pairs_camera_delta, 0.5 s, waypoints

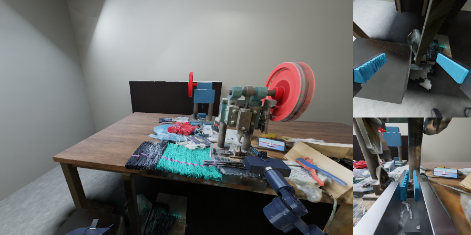R 437 191 678, 17 -29 94, 99 6 -16, 9. L -401 597 654, 2 44 90, 100 -1 -2, 92. Base. Camera 463, 1 -95 -31

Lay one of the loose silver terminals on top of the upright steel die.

R: position x=-26 y=-11 z=+6 rotation rx=+7.1 ry=+1.1 rz=+0.4 grip=-6 | L: position x=+0 y=+0 z=+0 | base forward=+0 left=+0 turn_left=+0.0
